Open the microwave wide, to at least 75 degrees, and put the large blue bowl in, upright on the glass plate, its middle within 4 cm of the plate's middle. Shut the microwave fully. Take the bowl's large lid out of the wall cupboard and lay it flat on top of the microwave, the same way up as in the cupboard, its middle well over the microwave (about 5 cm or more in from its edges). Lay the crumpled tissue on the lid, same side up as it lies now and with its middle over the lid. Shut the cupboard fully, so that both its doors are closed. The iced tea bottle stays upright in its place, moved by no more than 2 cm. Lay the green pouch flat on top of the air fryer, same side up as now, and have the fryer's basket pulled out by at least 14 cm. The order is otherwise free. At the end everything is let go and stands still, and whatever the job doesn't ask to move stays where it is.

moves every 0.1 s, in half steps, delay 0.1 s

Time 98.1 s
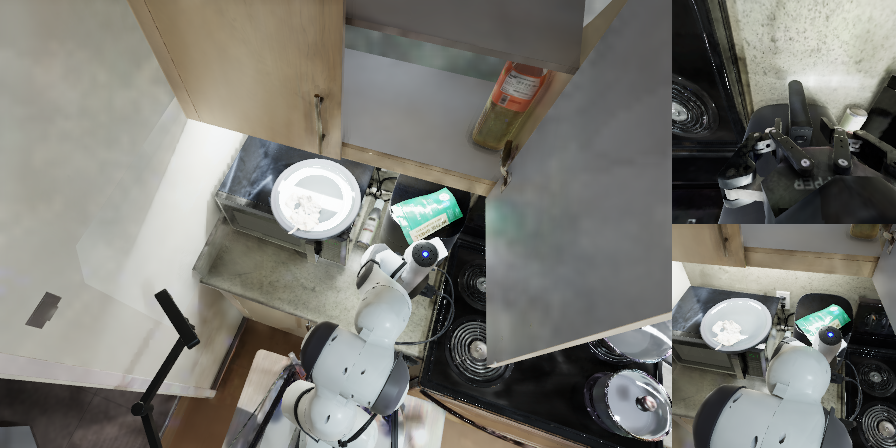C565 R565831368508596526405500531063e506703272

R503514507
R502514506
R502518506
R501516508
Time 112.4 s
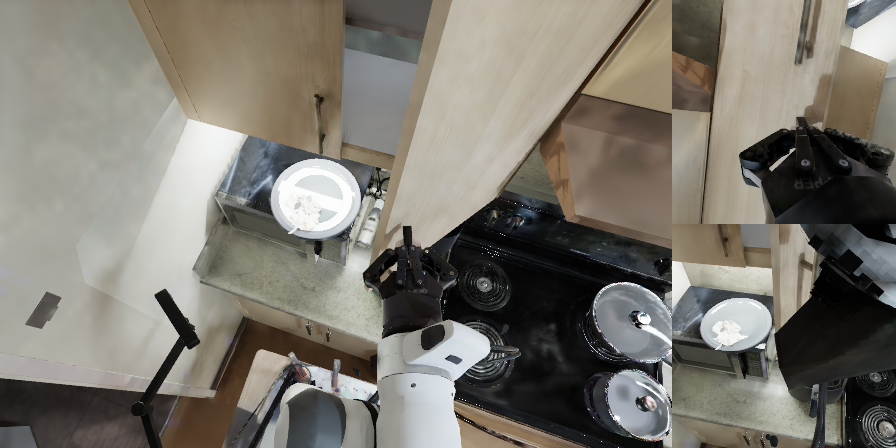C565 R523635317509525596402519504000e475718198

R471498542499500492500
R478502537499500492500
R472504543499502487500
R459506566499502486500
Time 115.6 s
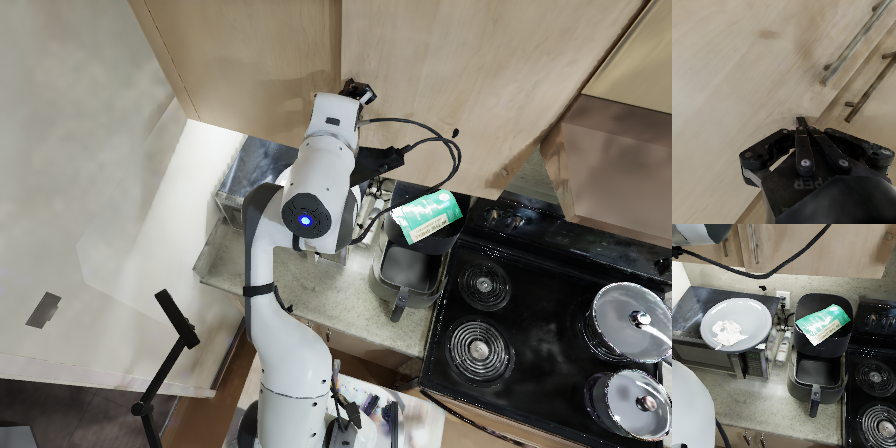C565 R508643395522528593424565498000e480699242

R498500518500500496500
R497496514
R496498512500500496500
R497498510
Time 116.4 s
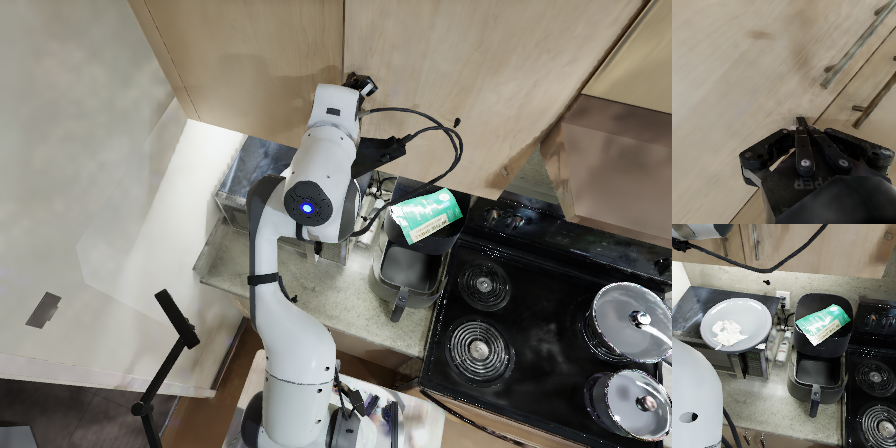C565 R509643398522528593425567498000e482699245

R494498500
R496498500
hold
hold
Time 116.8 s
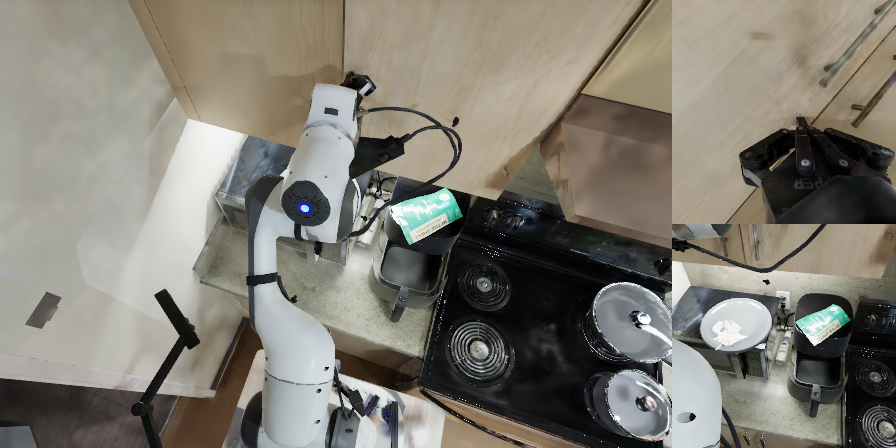C565 R508643399523528593426567498000e482699245

R501500504
R503500507
R502500510
R502498510
R501498508
R503498507
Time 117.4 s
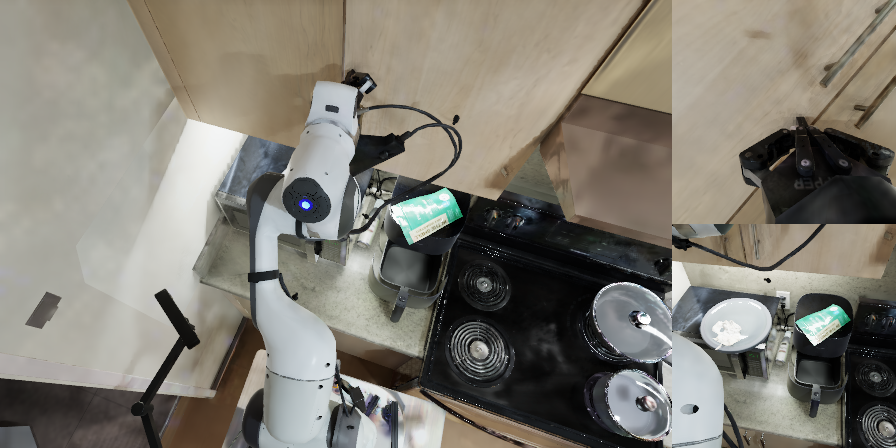C565 R509643400523528593426567498000e482699246

R501500508
R500500500
hold
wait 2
R493490473500500500540
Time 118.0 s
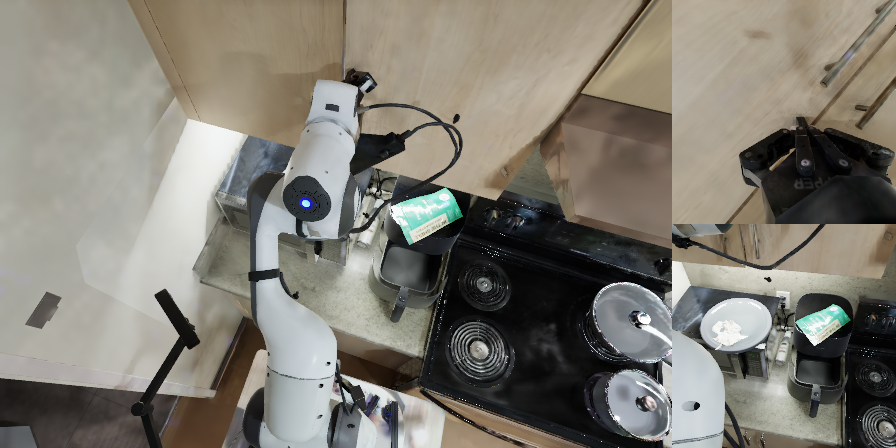C565 R509643400523528593426567498000e482699246

R487478445500500500540
R486484448498500501540
R485488450498498501540
R489486457500498500540
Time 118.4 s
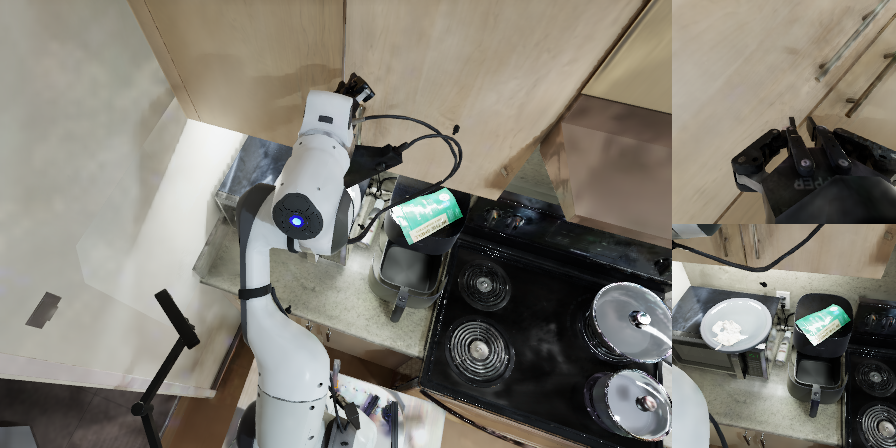C565 R506639391523528593426567498032e479700240

R487480445500498500540
R485486450498500501540
R491492467498500501537
R496494478500500500528
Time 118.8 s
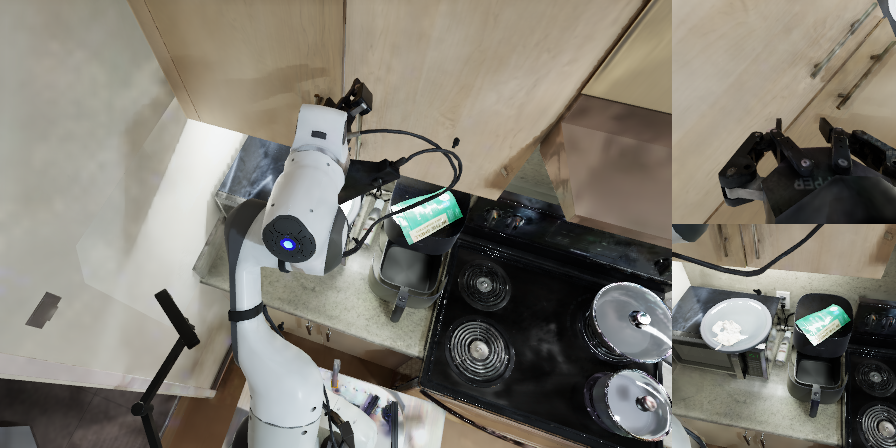C565 R504635382523527593426567499070e478701235

R492494475500498500518
R491494478500498500509
R495496483
R497498486
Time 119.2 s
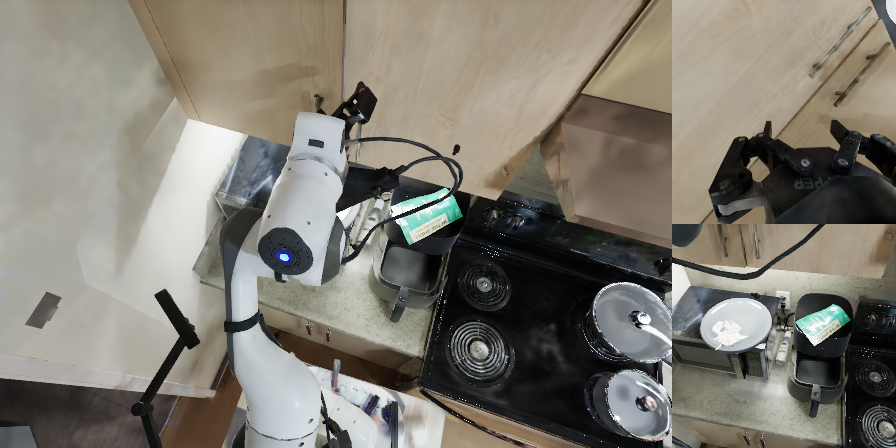C565 R503634378523527593426567499088e477701233

R496498484
R496496484
R495498487
R497500493
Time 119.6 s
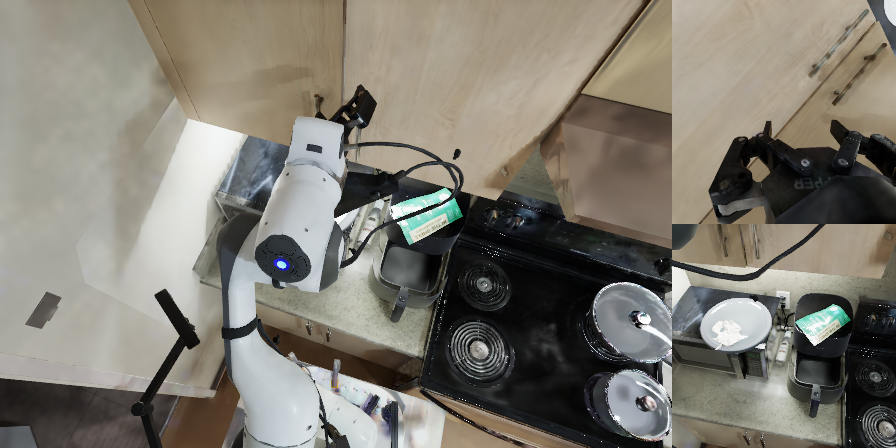C565 R502633375523527593426567499088e477702232

R499500496
hold
hold
hold
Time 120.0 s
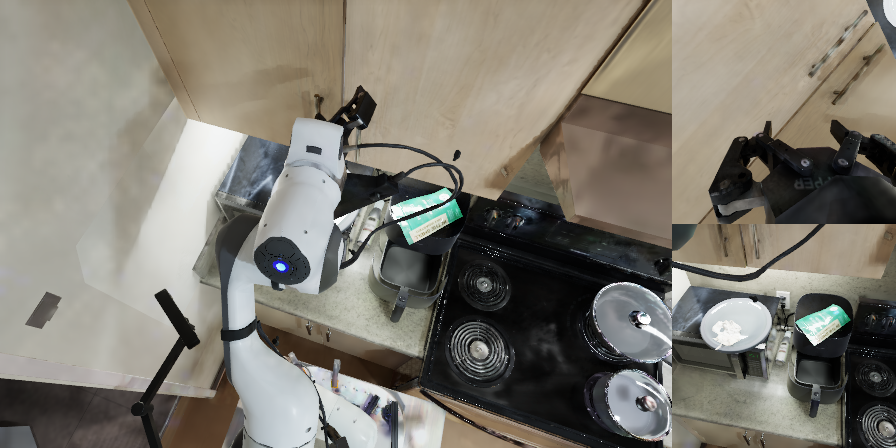C565 R503633375523527593426567499088e477702231

hold
hold
hold
hold
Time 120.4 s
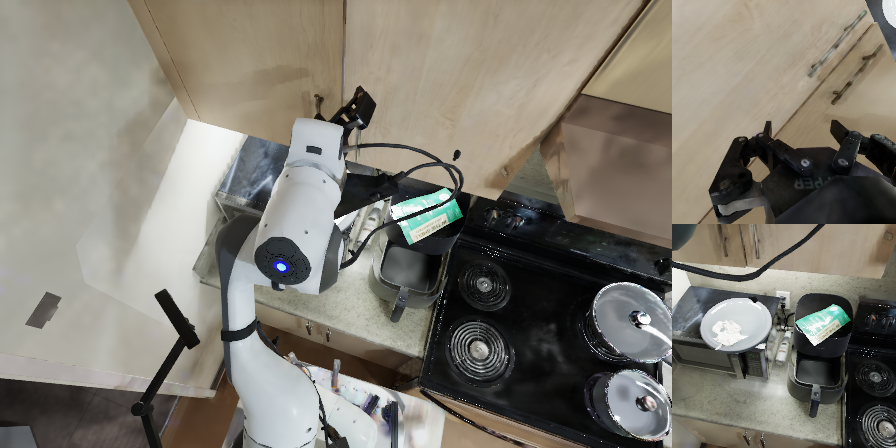C565 R502633375523527593426567498088e477702231

hold
hold
hold
hold
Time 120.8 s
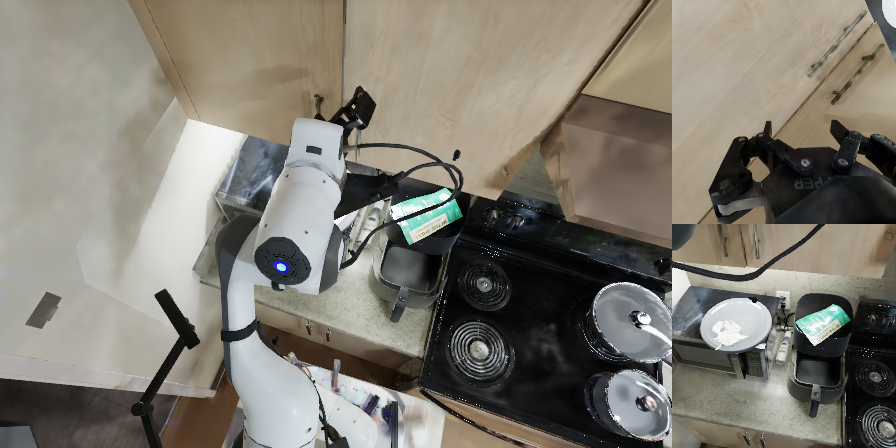C565 R502633375523527593426567498088e477702231

hold
hold
hold
hold
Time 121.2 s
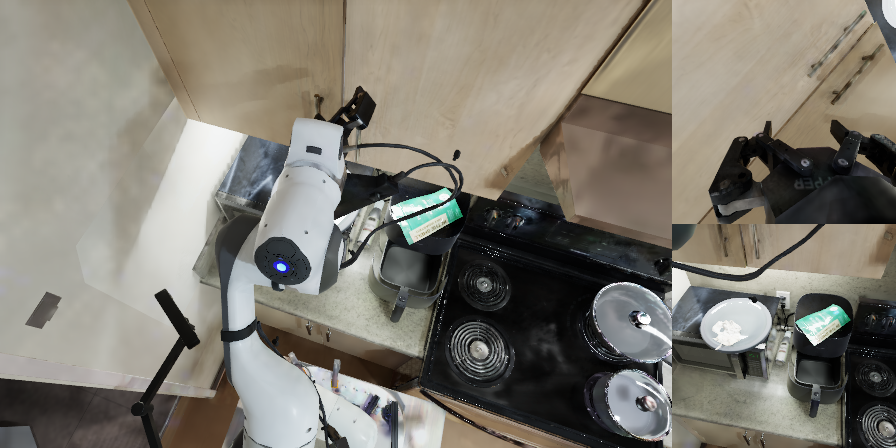C565 R502633375523527593426567498088e477702231

done
